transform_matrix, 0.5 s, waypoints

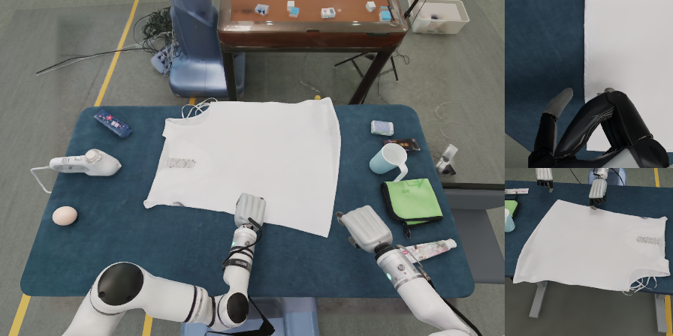R 324 -290 86, -8 19 -98, 93 37 0, 33, tips -17 94 122, -32 122 144, -28 70 86, -43 79 73, -62 80 69. L 382 -20 32, -7 -26 -96, 97 -26 0, 43, tips 20 90 123, 43 125 145, 33 78 77, 44 84 63, 57 82 49. Camera 261 -30 745, 38 1 -93, -2 -100 -2
right matrix: -0.361 0.930 -0.076 0.324 0.910 0.368 0.188 -0.290 0.203 -0.001 -0.979 0.086; gripper: 0.033; thumb: -0.017 0.094 0.122; index: -0.032 0.122 0.144; middle: -0.028 0.070 0.086; ring: -0.043 0.079 0.073; little: -0.062 0.080 0.069
left matrix: 0.248 0.966 -0.069 0.382 0.931 -0.257 -0.259 -0.020 -0.268 0.000 -0.963 0.032; gripper: 0.043; thumb: 0.020 0.090 0.123; index: 0.043 0.125 0.145; middle: 0.033 0.078 0.077; ring: 0.044 0.084 0.063; little: 0.057 0.082 0.049

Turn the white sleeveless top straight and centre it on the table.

right matrix: -0.360 0.930 -0.076 0.324 0.911 0.368 0.188 -0.290 0.203 -0.001 -0.979 0.086; gripper: 0.040; index: -0.032 0.121 0.143
left matrix: 0.247 0.967 -0.063 0.381 0.934 -0.255 -0.250 -0.020 -0.258 0.003 -0.966 0.012; gripper: 0.040
